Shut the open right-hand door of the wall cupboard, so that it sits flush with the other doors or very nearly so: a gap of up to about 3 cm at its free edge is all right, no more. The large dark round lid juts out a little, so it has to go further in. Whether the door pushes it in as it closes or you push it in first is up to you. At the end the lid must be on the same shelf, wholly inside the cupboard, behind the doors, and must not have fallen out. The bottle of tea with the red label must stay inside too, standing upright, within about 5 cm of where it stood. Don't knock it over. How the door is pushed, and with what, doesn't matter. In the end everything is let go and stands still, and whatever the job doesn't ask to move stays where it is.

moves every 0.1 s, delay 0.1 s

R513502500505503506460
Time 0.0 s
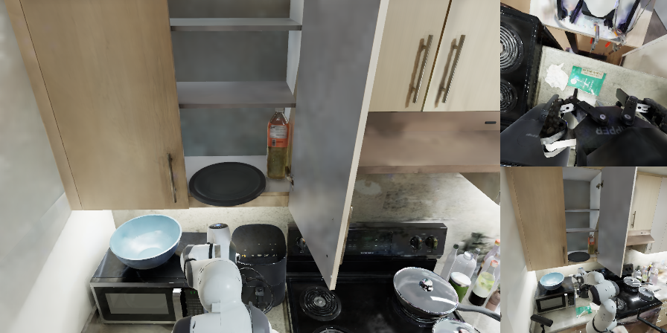C528 R475769458503598479403498474089e486665359

R526503500510506512460
R534505497513507515460
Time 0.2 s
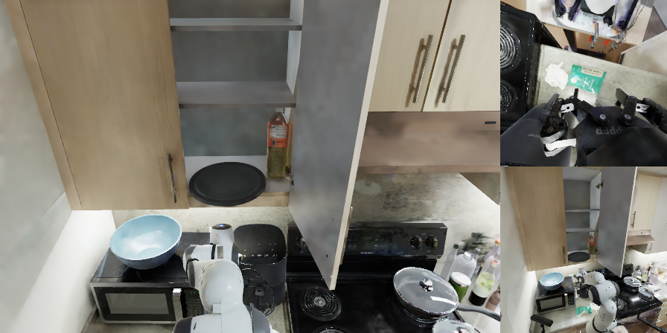C528 R479769459498599484403494478082e487665356

R528505496512507514460
R523506498512507514460
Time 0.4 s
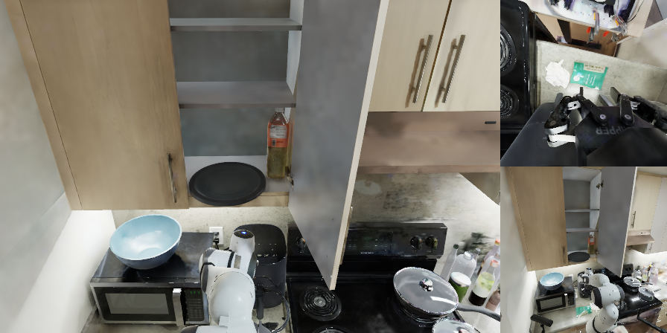C528 R486770458486599493403485482062e489665349

R526506497512506514460
R526506495512506514460
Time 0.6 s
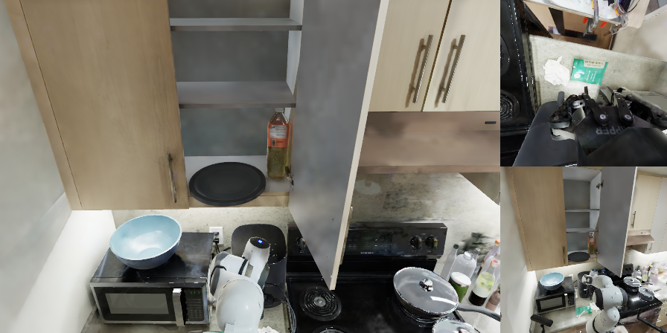C528 R491771458476597503404477486042e490666345

R523506495512507514464
R523507495513507514474
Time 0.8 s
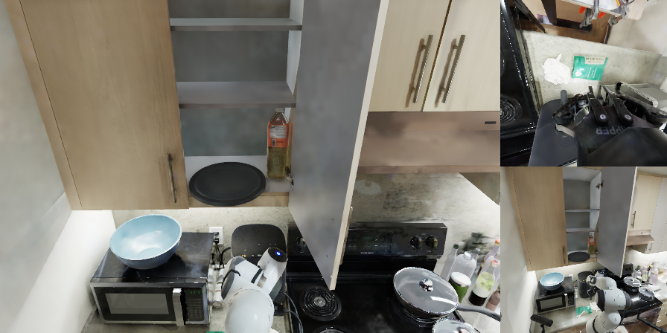C528 R497773457467594513406468489022e492667340

R523507494513507514484
R522507493513507513494
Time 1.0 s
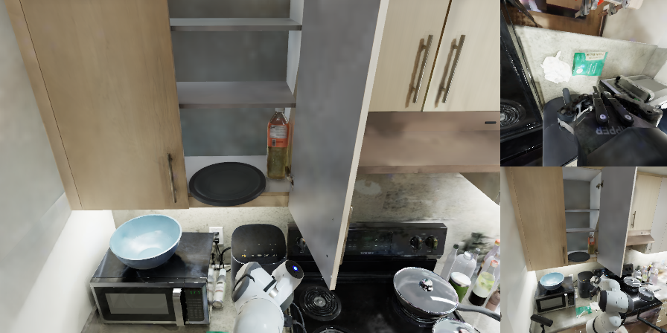C528 R502774456459588523409460491004e495668337

R521506494513507513500
R519505494512507513500
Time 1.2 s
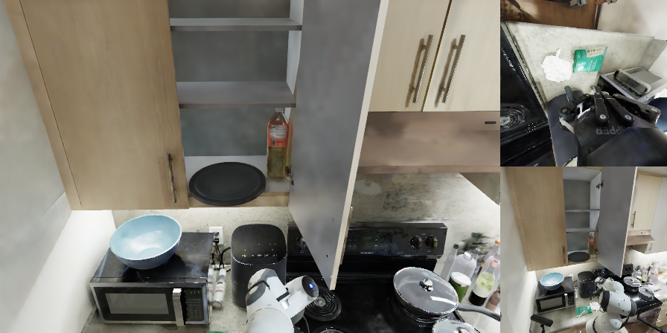C528 R507776454452581533413452492000e497669334

R520504495512507514500
R520501496513508513500
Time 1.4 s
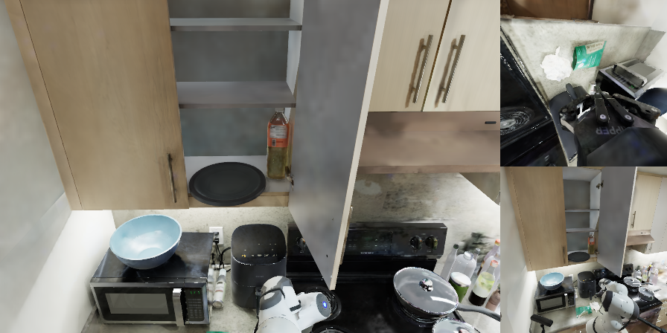C528 R512777453447573543417445492000e500670332

R520500496513508513500
R519496498512508513500
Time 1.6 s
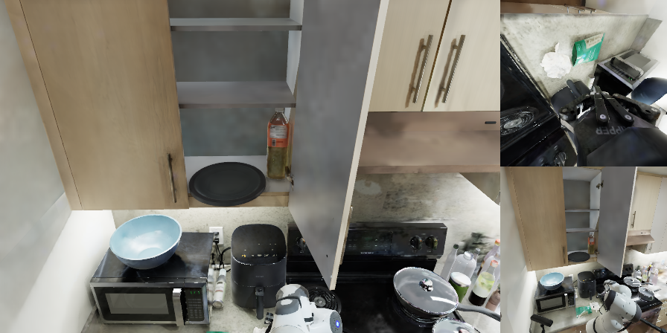C528 R516777452444564553422438492000e503671330

R521493501512508514500
R525485505512507513500
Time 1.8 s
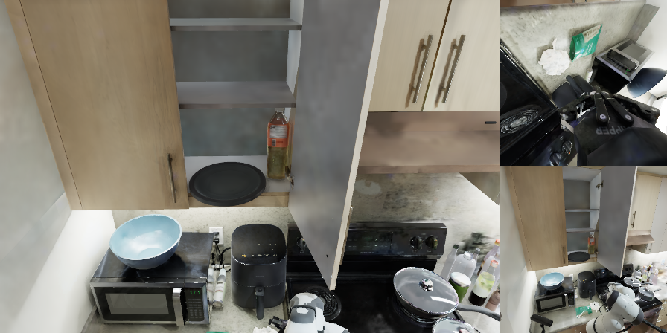C528 R521776451442553562428431491000e506672329

R527481506511507513500
R530469511509506515500
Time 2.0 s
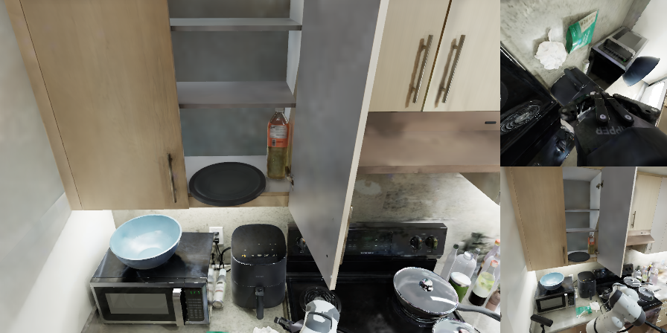C528 R526772452441541569435425489000e509673329

R531462514507504516500e513500513
R531454512504501516500e511499514
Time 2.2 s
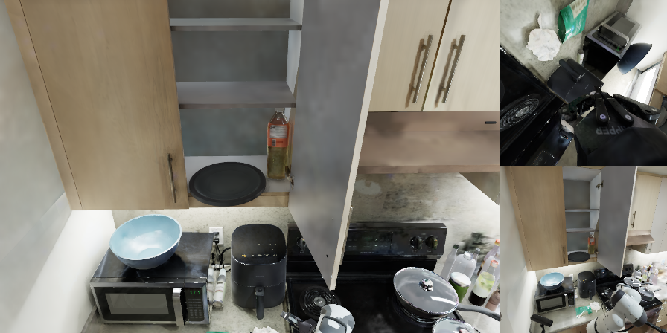C528 R533765454440530574443419487000e512674330

R529452508501500515500
R527450502500499515500
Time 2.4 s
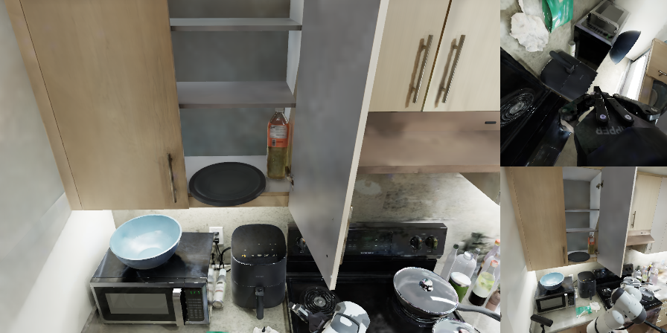C528 R539755456438521575453413485000e514674332

R527449500500498515500
R525448500499497515500
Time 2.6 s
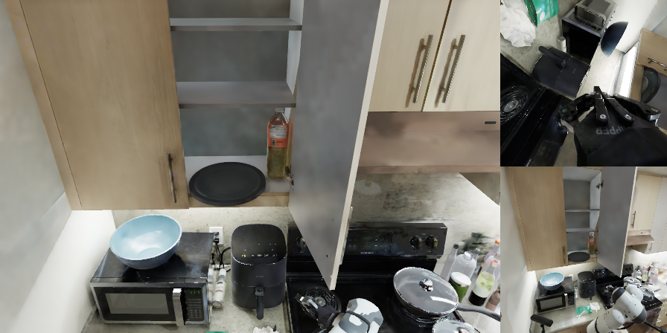C528 R545745456435514575463408485000e516674332

R524448500498496514500
R523448497497496514500
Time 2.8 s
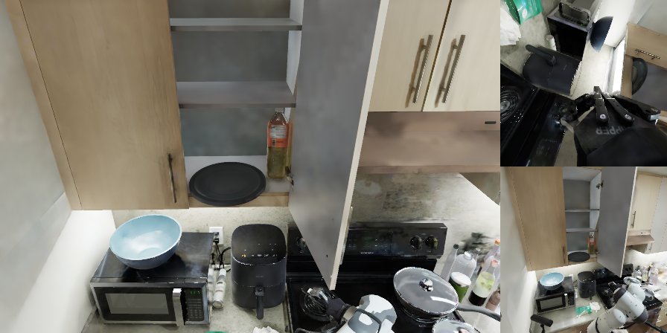C528 R550734456433508573474405486000e518675332

R524447496497496514500
R522447495496497513500
